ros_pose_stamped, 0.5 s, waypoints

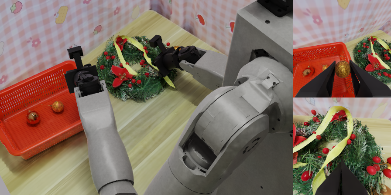R 601 -86 48, 72 17 -67, 22 -97 0, 0. L 639 208 171, 80 -23 -56, -27 -96 0, 38. Base. Camera -291 641 1338, 48 -37 -79, -61 -79 0
right_pose: {position: {x: 0.6011, y: -0.0864, z: 0.0480}, orientation: {x: -0.908, y: -0.103, z: -0.404, w: 0.046}}
right_gripper: {position: 0.0000}
left_pose: {position: {x: 0.6390, y: 0.2084, z: 0.1710}, orientation: {x: 0.875, y: -0.121, z: 0.463, w: 0.066}}
left_gripper: {position: 0.0376}
base: {forward: 0.0000, left: 0.0000, turn_left: 0.000}

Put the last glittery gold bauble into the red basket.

right_pose: {position: {x: 0.5985, y: -0.0872, z: 0.0442}, orientation: {x: -0.911, y: -0.102, z: -0.397, w: 0.043}}
left_pose: {position: {x: 0.5871, y: 0.2916, z: 0.1570}, orientation: {x: 0.885, y: -0.014, z: 0.465, w: 0.006}}
left_gripper: {position: 0.0228}
base: {forward: 0.0000, left: 0.0000, turn_left: 0.001}
